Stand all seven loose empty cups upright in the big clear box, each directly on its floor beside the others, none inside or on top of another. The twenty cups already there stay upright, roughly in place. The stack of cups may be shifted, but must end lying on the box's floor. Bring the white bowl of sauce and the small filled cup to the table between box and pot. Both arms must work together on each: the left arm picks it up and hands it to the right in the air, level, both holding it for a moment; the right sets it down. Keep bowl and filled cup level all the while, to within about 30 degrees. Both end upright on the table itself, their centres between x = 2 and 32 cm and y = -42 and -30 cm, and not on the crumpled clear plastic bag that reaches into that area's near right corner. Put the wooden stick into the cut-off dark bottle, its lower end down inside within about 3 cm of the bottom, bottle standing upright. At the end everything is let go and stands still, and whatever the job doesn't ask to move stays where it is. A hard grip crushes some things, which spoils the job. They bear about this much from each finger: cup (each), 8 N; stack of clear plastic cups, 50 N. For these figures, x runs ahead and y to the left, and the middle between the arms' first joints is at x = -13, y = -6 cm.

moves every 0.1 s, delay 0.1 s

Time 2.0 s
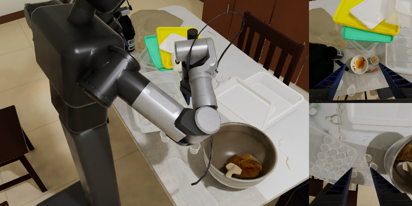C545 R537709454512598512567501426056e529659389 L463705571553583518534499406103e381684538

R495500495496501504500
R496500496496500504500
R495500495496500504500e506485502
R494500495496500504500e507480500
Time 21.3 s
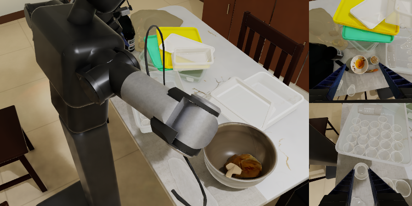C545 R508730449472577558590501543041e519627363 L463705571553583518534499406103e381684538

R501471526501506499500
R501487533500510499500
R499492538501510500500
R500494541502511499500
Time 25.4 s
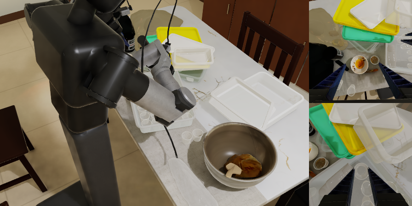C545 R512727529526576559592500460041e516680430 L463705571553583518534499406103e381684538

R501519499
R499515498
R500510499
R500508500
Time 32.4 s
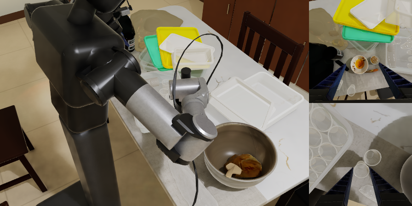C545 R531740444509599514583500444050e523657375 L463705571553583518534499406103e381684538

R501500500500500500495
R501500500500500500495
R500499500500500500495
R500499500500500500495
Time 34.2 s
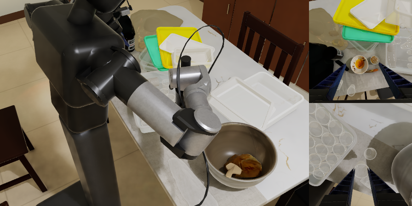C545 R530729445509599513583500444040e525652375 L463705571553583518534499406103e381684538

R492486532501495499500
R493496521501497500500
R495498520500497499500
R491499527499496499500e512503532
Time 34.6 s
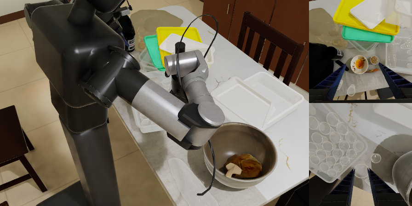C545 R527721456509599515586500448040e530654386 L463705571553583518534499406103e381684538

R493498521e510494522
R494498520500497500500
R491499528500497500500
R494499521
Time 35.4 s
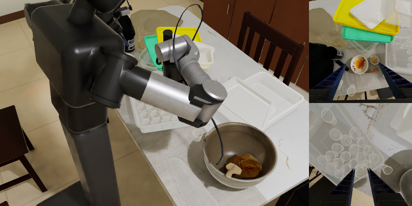C545 R519720475507598516590500457040e535654408 L463705571553583518534499406103e381684538

R490500528499497500500
R494499520e503490523
R495500520500498499500e503487522
R493500528500496499500
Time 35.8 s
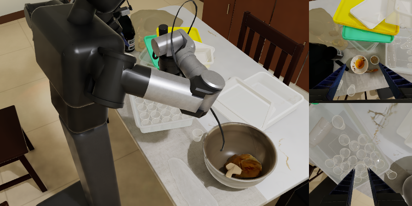C545 R516719484506599516592500460040e536653418 L463705571553583518534499406103e381684538

R493500520
R495500520500498499500
R491501529500497499500e495492530
R494500520e498489521
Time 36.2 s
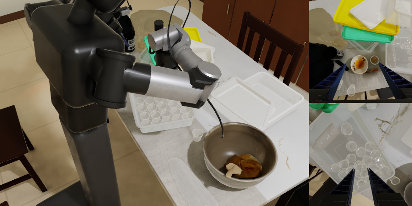C545 R512720494506598516593500464040e534652428 L463705571553583518534499406103e381684538

R495500519499498500500
R491501528499496500500
R494500520
R495501520500498500500
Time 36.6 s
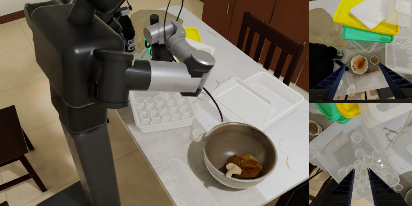C545 R508720503505599516595500469040e532650438 L463705571553583518534499406103e381684538

R492502528500497500500
R494500520
R496501516500498499500e494493515
R494503520500497499500e491494518
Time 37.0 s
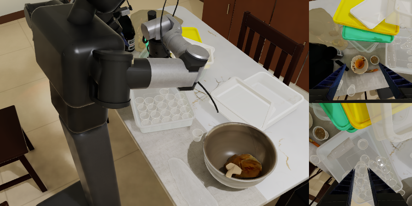C545 R505720512504599516596500472040e528649446 L463705571553583518534499406103e381684538

R494503519500497500500
R498502513
R499505508500499500500
R498508505
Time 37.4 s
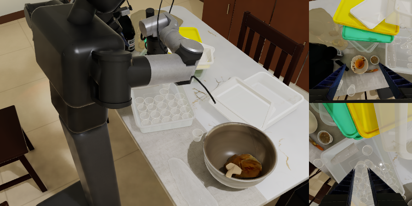C545 R503721519504599517597501476040e525648452 L463705571553583518534499406103e381684538

R499509503
R500508503
R500508503
R500508503
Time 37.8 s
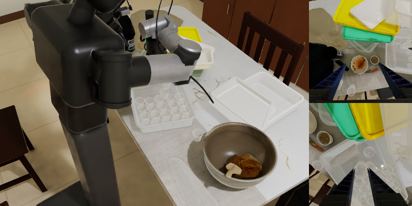C545 R502724520504599517597501476040e523650453 L463705571553583518534499406103e381684538

R500507503
R500505502
R500503500
R501501500
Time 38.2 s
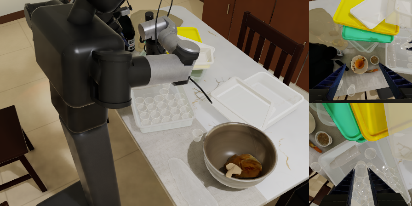C545 R502726521503599517597501476040e522651454 L463705571553583518534499406103e381684538

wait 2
R501509501
R500517501500500498500
R499520499
R499517499
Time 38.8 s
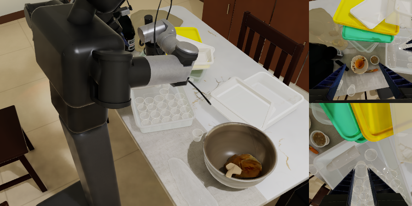C545 R502731522505598517597499476040e521652454 L463705571553583518534499406103e381684538

R501514499
R500509500
R500508500
R500508500
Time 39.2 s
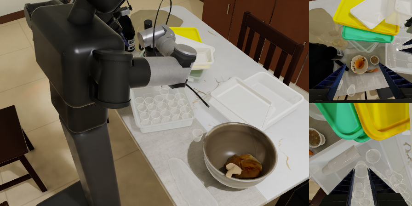C545 R502735522505598517597499476040e520655454 L463705571553583518534499406103e381684538

R500508499
R500508500
R501507500
R501507499
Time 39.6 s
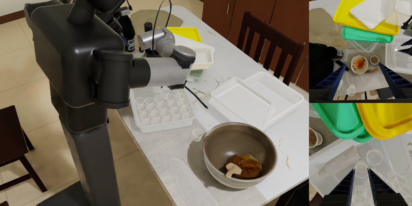C545 R502739522505598517597499476040e519656454 L463705571553583518534499406103e381684538

R500504499500500500514
R499501499500500500509
hold
Re502496500
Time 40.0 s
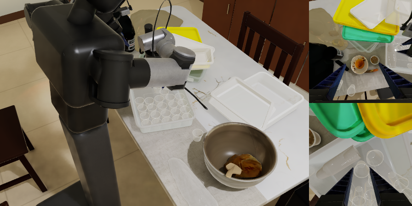C545 R502740522505598517597499476049e519657454 L463705571553583518534499406103e381684538

Re502496500
hold
hold
hold
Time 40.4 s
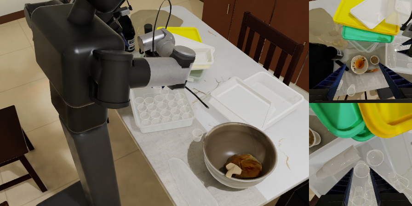C545 R502740521505598517597499476049e519656454 L463705571553583518534499406103e381684538

R500484500500500501507
R500467500500499501507
R506466492502504500500
R510474481502509499500
R513486474501511499500
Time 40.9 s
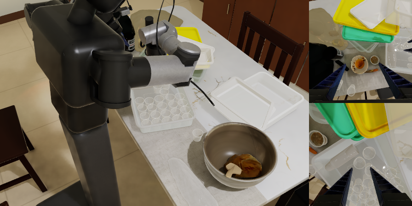C545 R504729518506598517596499471055e524651451 L463705571553583518534499406103e381684538

R513494472501512499500
R515498470501513499500
R515498471502513499500
R515498470502513499500
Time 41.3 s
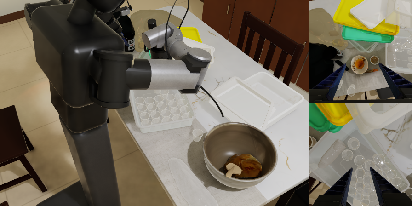C545 R510726508510598518589498455055e530650442 L463705571553583518534499406103e381684538

R514497470501512499500
R514497471501512498500
R515498471501513498500e506503472
R515499470501513499500e505502471
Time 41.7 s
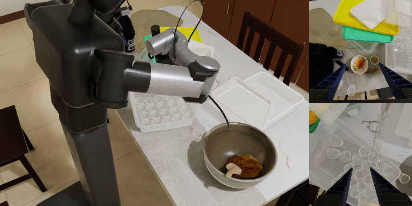C545 R518724494517597517577497436055e535650428 L463705571553583518534499406103e381684538

R515499470501513499500
R515499470501513499500
R514499470502513499500
R515500470502513499500
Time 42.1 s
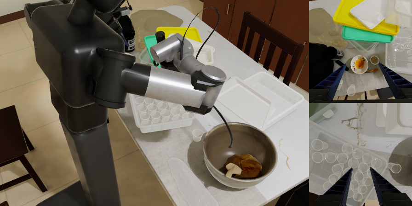C545 R525724482523596515562497422055e537649416 L463705571553583518534499406103e381684538

R514500471501513499500
R515500471501514499500
R515500471501514498500
R515501470501513498500
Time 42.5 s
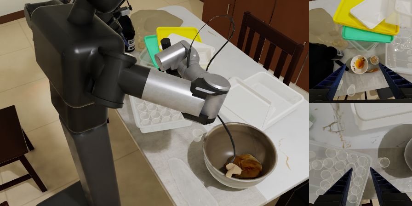C545 R531723471527596512547498412055e537647405 L463705571553583518534499406103e381684538

R515501470501513499500
R515501470502514499500
R514501473502513499500
R508501483501507500500
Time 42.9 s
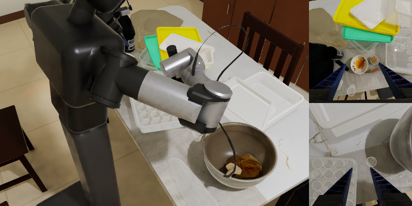C545 R539724457532595507525499403055e536643392 L463705571553583518534499406103e381684538

R507503487501507499500
R507504485501509499500
R506505485500508500500
R504507492500504500500
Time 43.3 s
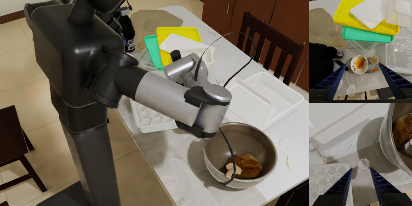C545 R542725450534594504513500401055e534641386 L463705571553583518534499406103e381684538

R502510496
R501510497
R500509498
R500508498
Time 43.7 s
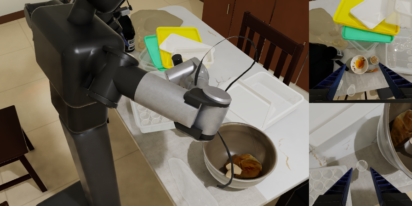C545 R544728448534594504511500401055e533642385 L463705571553583518534499406103e381684538

R499509498
R500509499
R500506499
R500503499
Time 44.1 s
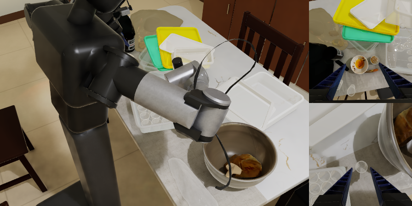C545 R544731448534594504511500401055e533643385 L463705571553583518534499406103e381684538

hold
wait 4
R499511500
R498522499
R496523498
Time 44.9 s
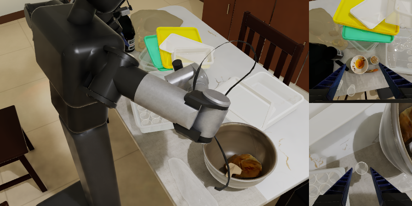C545 R544733448534594504511500401055e533644385 L463705571553583518534499406103e381684538

R498519499
R500510500500500500495
R500503499500500500495
R500500500500500500495
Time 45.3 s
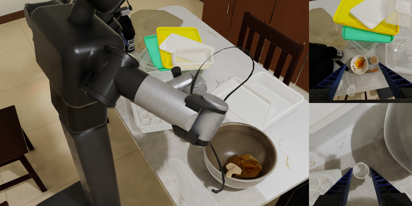C545 R543740447534594504511500401054e532649386 L463705571553583518534499406103e381684538

R500500500500500500495
R500499500500500500495
R500499500500500500495
R500499500500500500495
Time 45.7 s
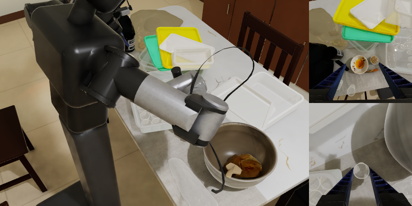C545 R543740448534594504511500401047e532649386 L463705571553583518534499406103e381684538

R500500500500500500495
R500500500500500500495
hold
hold
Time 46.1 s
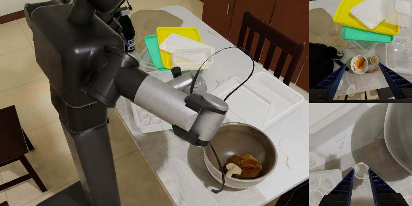C545 R543740447534594504511500401041e532649386 L463705571553583518534499406103e381684538

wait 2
R500500500500500500495
R500500500500500500495
R500500500500500500495
R500500500500500500508
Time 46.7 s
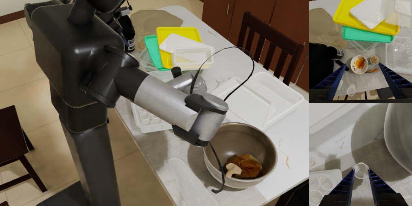C545 R543740447534594504511500401040e532649386 L463705571553583518534499406103e381684538

hold
R500482500
R500465500
R500456509
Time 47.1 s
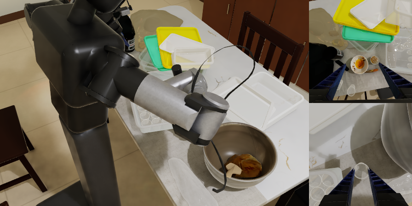C545 R543736447533594503511499401040e532646386 L463705571553583518534499406103e381684538

R497456513
R494470524
R492485531e508514529
R489494534e507518535
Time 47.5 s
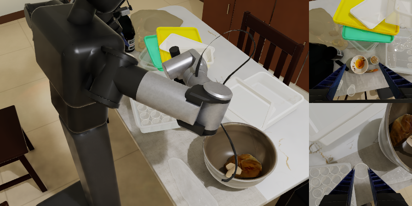C545 R541721453534594503512499401040e535642390 L463705571553583518534499406103e381684538

R490496534
R489498534
R489498533
R489498533e503498539
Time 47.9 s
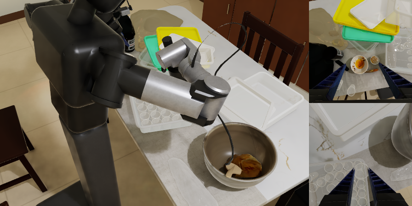C545 R536720468534594504512500401040e537648405 L463705571553583518534499406103e381684538

R489498533e502493539
R490499534
R490500533
R490500533
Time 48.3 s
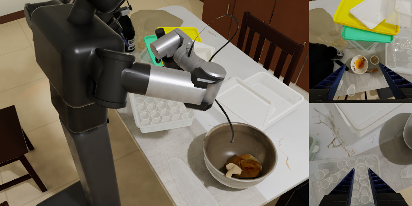C545 R531719480534594504512500401040e537648419 L463705571553583518534499406103e381684538

R490500533e495489537
R489500533e493485536
R491499533
R490501533
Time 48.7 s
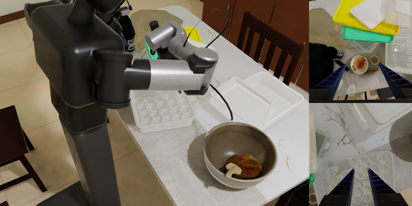C545 R526719496534594504512500401040e534645436 L463705571553583518534499406103e381684538

R490502532
R494501519e492490520
R496502516e493488517
R497502519
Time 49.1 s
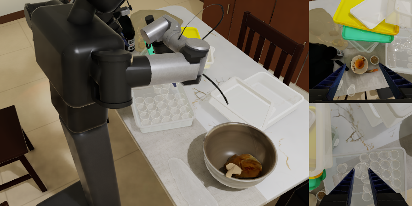C545 R522720506534594504512500401040e529644447 L463705571553583518534499406103e381684538

R494503519
R496502512
R498506507
R499508505
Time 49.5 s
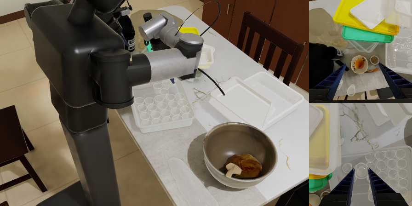C545 R520721512534594504511500401040e526643452 L463705571553583518534499406103e381684538

R499509504e497497505
R499508503e497496505
R500506503
R499507503
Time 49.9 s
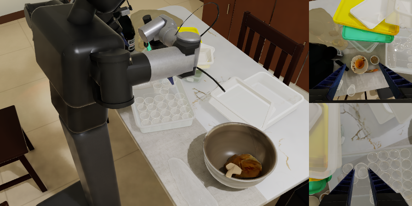C545 R520723514534594504512500401040e525643454 L463705571553583518534499406103e381684538

R499507503
R499506501
R500503501
hold
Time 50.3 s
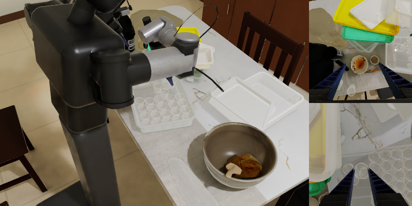C545 R519726515534594504511500401040e524644455 L463705571553583518534499406103e381684538

hold
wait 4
R504507501
R509514502
R507517500
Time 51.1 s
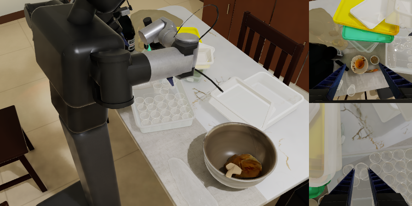C545 R520727515534594504512500401040e523644455 L463705571553583518534499406103e381684538

R503516499
R500514499
R500509500
R500507500
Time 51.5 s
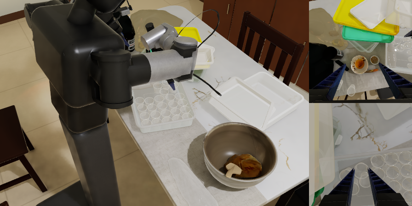C545 R521734515534594504511500401040e522648455 L463705571553583518534499406103e381684538

R500507500
R500508499
R500508500
R500505500
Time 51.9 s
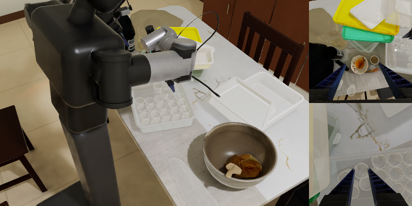C545 R521737515534594504512500401040e521649455 L463705571553583518534499406103e381684538

R500504500
R500505500
R500503499500501500514
R500501499500501500508
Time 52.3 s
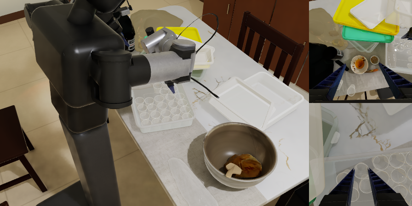C545 R521739515534594504511500401043e521650455 L463705571553583518534499406103e381684538

hold
hold
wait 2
R499482500
R497465500
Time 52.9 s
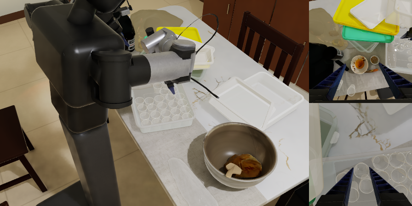C545 R521738515534594503511500401049e522650455 L463705571553583518534499406103e381684538

R498464497500494499500
R499472489500488499500
R501481484500484499500
R502487484500482498500
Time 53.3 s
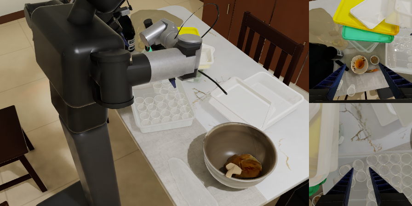C545 R521726512535594506518499402049e526643452 L463705571553583518534499406103e381684538

R504491482500481498500
R505491481500480498500
R505492479500481499500e515496468
R503492479500481499500e513497466
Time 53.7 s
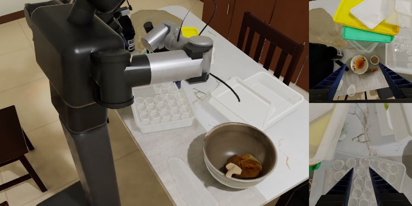C545 R524722505535593515545498410049e533639442 L463705571553583518534499406103e381684538

R504492480501481499500
R504491480501481499500
R504492479500481498500
R504493479500481498500
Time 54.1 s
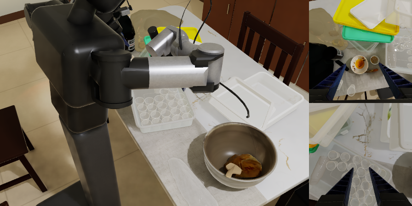C545 R527718495530592526571497429049e538635425 L463705571553583518534499406103e381684538

R504493479500482499500
R505493479500482499500
R504493478500481499500
R504494478500481499500
